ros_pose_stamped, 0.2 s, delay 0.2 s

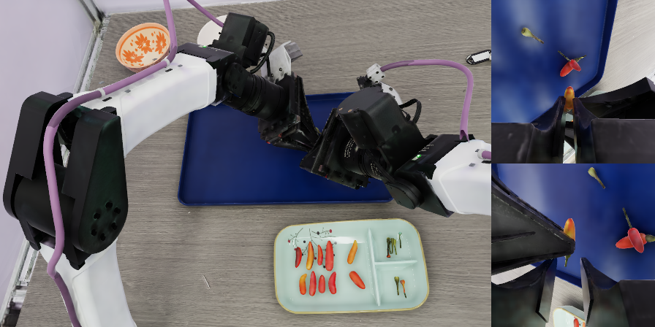R 331 54 53, 53 54 -65, -1 -77 -64, 27. L 364 56 63, 9 -65 -76, 1 -76 65, 9. Camera 0 0 704, 44 22 -87, 10 -97 -20
right_pose: {position: {x: 0.3307, y: 0.0540, z: 0.0530}, orientation: {x: -0.904, y: 0.100, z: -0.256, w: 0.328}}
right_gripper: {position: 0.0269}
left_pose: {position: {x: 0.3643, y: 0.0557, z: 0.0634}, orientation: {x: 0.938, y: 0.019, z: 0.040, w: 0.345}}
left_gripper: {position: 0.0085}

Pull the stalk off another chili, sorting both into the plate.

right_pose: {position: {x: 0.3321, y: 0.0547, z: 0.0543}, orientation: {x: -0.902, y: 0.102, z: -0.259, w: 0.330}}
right_gripper: {position: 0.0279}
left_pose: {position: {x: 0.3643, y: 0.0556, z: 0.0635}, orientation: {x: 0.938, y: 0.019, z: 0.040, w: 0.345}}
left_gripper: {position: 0.0073}
